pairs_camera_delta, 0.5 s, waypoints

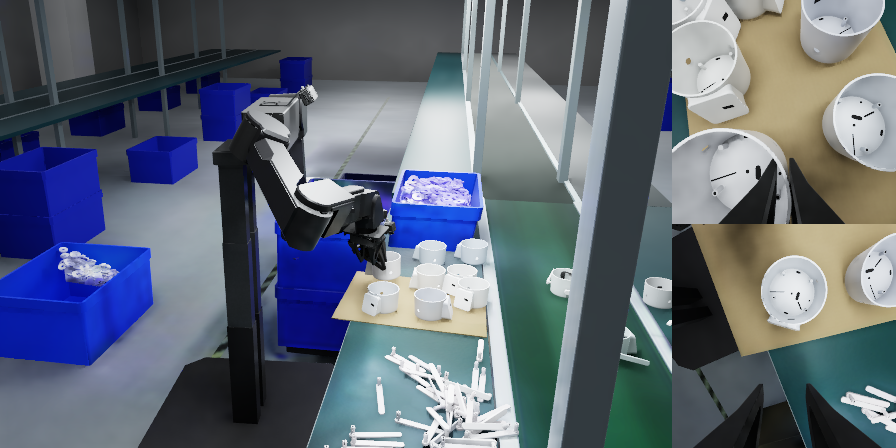R 83 92 1636, 7 88 46, 87 17 -46, 32. L 137 121 1813, 53 85 4, -49 34 -80, 9. Base. Camera 825, 0 -94 -34

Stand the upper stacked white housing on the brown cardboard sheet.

R: position x=+0 y=+0 z=+0 grip=+1 | L: position x=+2 y=+26 z=+10 rotation rx=+1.2 ry=-0.8 rz=+1.6 grip=-9 | base forward=+0 left=+0 turn_left=+0.0
